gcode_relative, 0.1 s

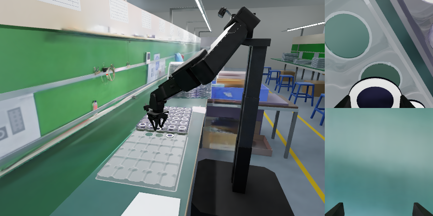R 385 -245 125, 26 5 -96, 18 -98 -1, 57. L 381 345 60, 1 0 -100, -50 -87 -1, 38. Camera 113 1248 472, 25 -92 -31, -97 -26 0

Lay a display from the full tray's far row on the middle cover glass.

T1 G91 G1 X0.0 Y0.0 Z0.0 A0.0 B0.0 C0.0 S56.7
T2 G91 G1 X-1.2 Y1.2 Z-2.7 A0.0 B0.0 C0.0 S34.1
